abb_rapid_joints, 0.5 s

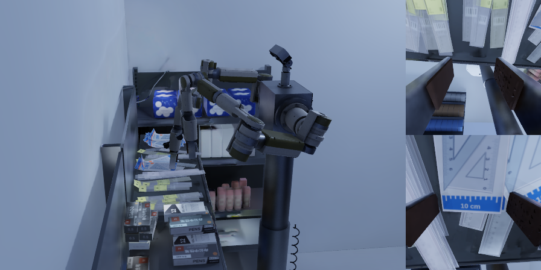R joints 6 102 -61 -91 -88 -97, 518 52 29, 14 4 -99, -16 -99 -6, 83. L joints -23 58 -93 -115 101 -68, 451 243 153, -7 -3 -100, 8 -100 2, 50. Camera 566 1774 793, -10 -93 -34, -99 11 0
T_ROB_R: MoveAbsJ [6.2,102.3,-60.9,-91.0,-87.5,-97.2], vmax, fine, tool0;
T_ROB_R: g_MoveTo 83.3;
T_ROB_L: MoveAbsJ [-23.0,57.9,-92.7,-114.7,101.5,-68.2], vmax, fine, tool0;
T_ROB_L: g_MoveTo 50.3;

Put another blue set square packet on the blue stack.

T_ROB_R: MoveAbsJ [5.7,101.5,-61.6,-90.7,-86.7,-97.3], vmax, fine, tool0;
T_ROB_R: g_MoveTo 84.0;
T_ROB_L: MoveAbsJ [-22.7,58.0,-92.9,-114.6,101.2,-68.1], vmax, fine, tool0;
T_ROB_L: g_MoveTo 49.1;
